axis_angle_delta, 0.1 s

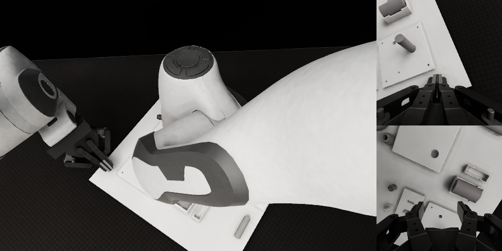R 461 2 92, 1 1 -100, -99 17 -1, 54. L 481 194 30, -28 -47 -84, -58 78 -24, 1. Camera 156 5 771, 50 -1 -87, -2 -100 0

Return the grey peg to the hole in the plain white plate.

right position: 0.2 4.2 -0.5; rotation: -0.11 0.33 -0.94 1.5; gripper: 5.4
left position: 0.2 -0.1 -1.1; rotation: -0.31 -0.68 -0.67 0.5; gripper: 0.0
